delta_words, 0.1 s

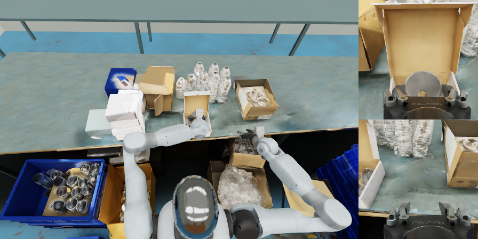R 393 1091 651, -11 67 73, 99 0 15, 60. L 105 1098 772, 1 67 74, 100 -1 -1, 75. Camera 1227, -1 83 56, 100 1 0

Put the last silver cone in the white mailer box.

R right 5 up 4 near 2 tipaway 0 close 1 L right 6 down 3 near 1 close 5
